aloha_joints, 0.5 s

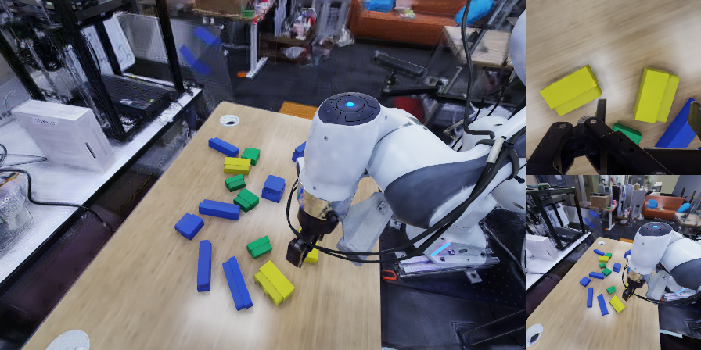R joints -1 -10 29 -140 9 130 52, 403 224 183, -3 3 -100, 51 86 1, 76. Camera 478 506 686, 8 -69 -72, -99 -16 5
[-0.024, -0.183, 0.508, -2.440, 0.155, 2.272, 0.900, 0.87]

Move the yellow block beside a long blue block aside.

[-0.043, 0.105, 0.521, -2.328, -0.089, 2.426, 1.211, 0.87]
